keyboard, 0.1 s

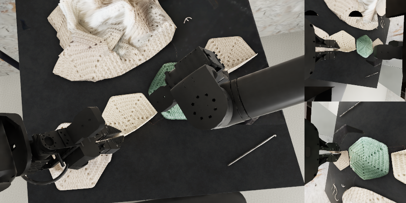R 126 805 308, 40 87 29, -51 -5 86, 9. L -144 805 140, 40 87 29, 51 5 -86, 9. Camera 859, -6 96 28, 100 7 0

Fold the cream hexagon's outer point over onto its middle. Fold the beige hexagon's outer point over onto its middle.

R> a1 f1 w3 k1 q5 j1 x9 L> a1 f1 w3 k1 q5 j1 x9
